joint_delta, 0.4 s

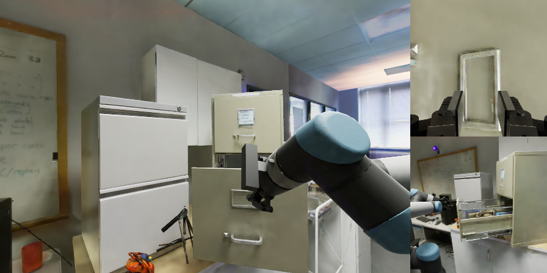R joints -151 -126 136 -147 -133 -43, 312 132 384, 79 -34 -51, 35 -42 84, 27. Camera -12 517 529, 81 -58 1, -58 -81 -2

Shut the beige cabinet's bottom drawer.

R502601667219509492499
